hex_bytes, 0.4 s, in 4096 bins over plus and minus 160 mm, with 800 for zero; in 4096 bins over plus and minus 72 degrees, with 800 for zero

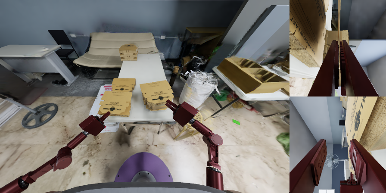R 159 446 309, -67 0 74, 1 100 1, 28. L -267 548 283, 61 0 80, 0 -100 0, 1. Camera 637, 1 77 63, 100 -1 0

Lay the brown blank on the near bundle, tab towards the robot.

7F88A885F800800800B158426C87CF80280C7FEFFF
